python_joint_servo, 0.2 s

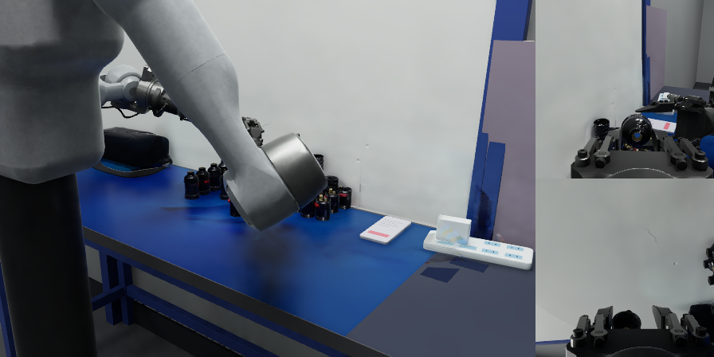R joints -52 55 -10 83 127 -20 -29, 540 -8 203, 66 73 19, 2 24 -97, 51. L joints 39 -57 -6 -85 -22 10 55, 534 31 219, 32 -91 -24, -94 -33 -2, 39. Camera -461 -743 475, 79 52 -31, 55 -83 0
right.servo_j([-0.909, 0.959, -0.181, 1.456, 2.208, -0.342, -0.505])
right.gripper.move(0.051)
left.servo_j([0.677, -0.992, -0.099, -1.483, -0.385, 0.176, 0.953])
left.gripper.move(0.039)

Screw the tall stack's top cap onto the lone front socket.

right.servo_j([-0.973, 0.859, -0.179, 1.582, 2.086, -0.202, -0.449])
right.gripper.move(0.052)
left.servo_j([0.811, -0.966, -0.203, -1.713, -0.528, 0.567, 0.766])
left.gripper.move(0.028)
